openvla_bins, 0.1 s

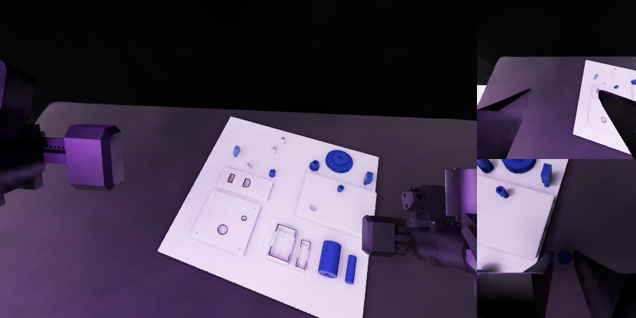R 300 140 507, 5 14 99, 100 7 -6, 25. L -205 -23 336, 6 -26 96, 100 6 -5, 86. Camera 540, 0 -58 -82

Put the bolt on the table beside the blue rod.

127 123 125 129 126 125 79 128 128 128 128 128 128 255
